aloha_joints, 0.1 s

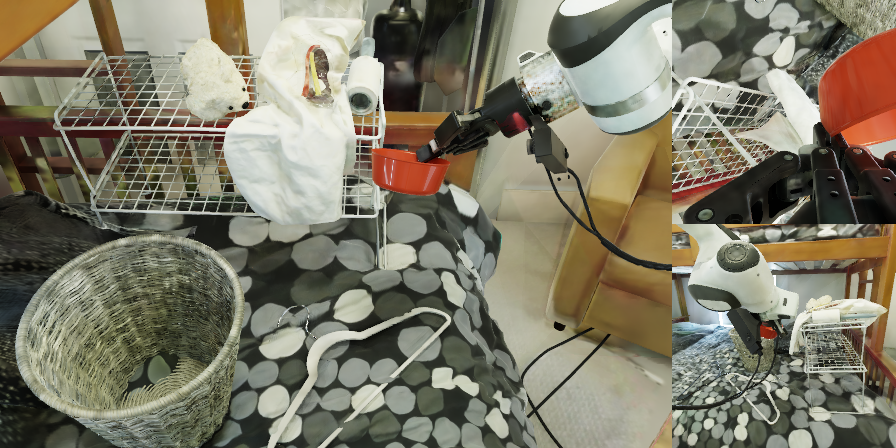R joints 58 -36 -66 -147 39 164 -41, 552 -15 356, 60 53 -60, -8 79 61, 5. Camera 126 575 807, 56 -53 -64, -69 -73 0
[1.017, -0.620, -1.160, -2.570, 0.674, 2.860, -0.716, 0.05]

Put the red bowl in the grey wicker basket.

[0.854, -0.452, -0.796, -2.632, 0.754, 2.955, -0.269, 0.00]
